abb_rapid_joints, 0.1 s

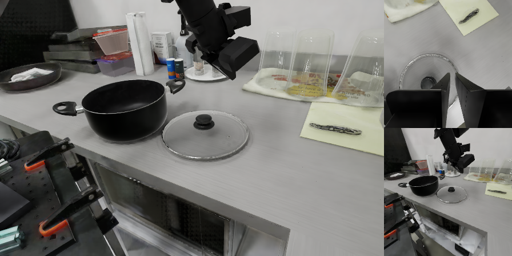R joints -35 125 117 -54 0 0, 438 -309 193, 39 -27 -88, -58 -82 0, 8. Camera -6 -473 359, 72 44 -54, 48 -87 -7
MoveAbsJ [-35.2,125.3,117.2,-53.8,-0.2,0.0], vmax, fine, tool0;
g_MoveTo 7.7;

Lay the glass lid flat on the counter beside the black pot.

MoveAbsJ [-34.7,124.4,114.6,-52.1,0.1,0.4], vmax, fine, tool0;
g_MoveTo 50.3;
